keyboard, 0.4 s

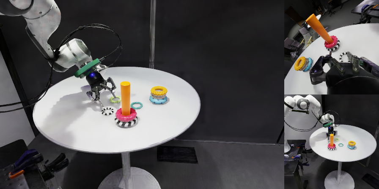R -159 420 693, 55 56 -62, -83 48 -30, 65. Camera 482, 0 48 88, 100 0 0

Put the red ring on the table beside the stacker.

> d21 r9 s11 i17 e15 l14 x28
